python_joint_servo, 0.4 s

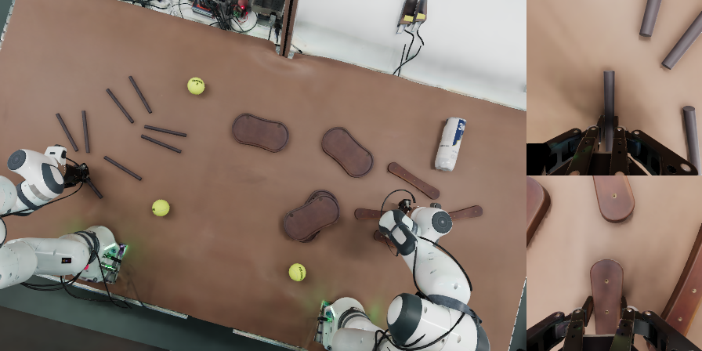R joints 3 17 -14 -145 15 163 53, 439 -630 15, 0 0 -100, -97 -24 0, 41. L joints 13 0 14 -171 -21 163 -9, 228 653 18, -10 -15 -98, 83 -56 0, 14. Camera 367 -64 1436, 6 1 -100, 28 -96 1
right.servo_j([0.045, 0.305, -0.244, -2.535, 0.255, 2.838, 0.924])
right.gripper.move(0.041)
left.servo_j([0.226, 0.008, 0.245, -2.981, -0.365, 2.852, -0.160])
left.gripper.move(0.014)

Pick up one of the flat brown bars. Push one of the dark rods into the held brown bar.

right.servo_j([0.122, 0.110, -0.304, -2.543, 0.133, 2.642, 0.974])
right.gripper.move(0.001)
left.servo_j([0.215, -0.248, 0.238, -2.969, -0.093, 2.612, -0.349])
left.gripper.move(0.000)
